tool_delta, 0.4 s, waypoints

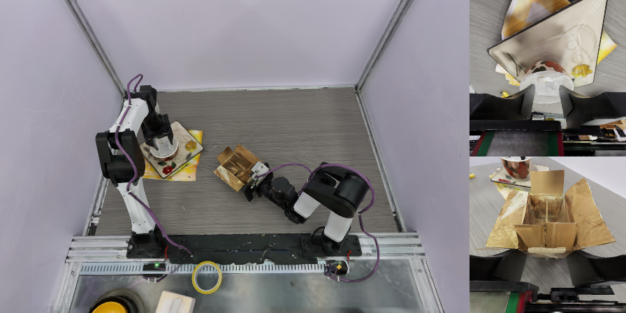R 23 899 424, -70 22 67, 67 -11 73, 81. L -317 861 569, -1 99 13, 94 -4 35, 55. Camera 944, -3 86 50, 100 3 0

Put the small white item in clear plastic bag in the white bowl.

R500501500500500500460 L496499501501499499494
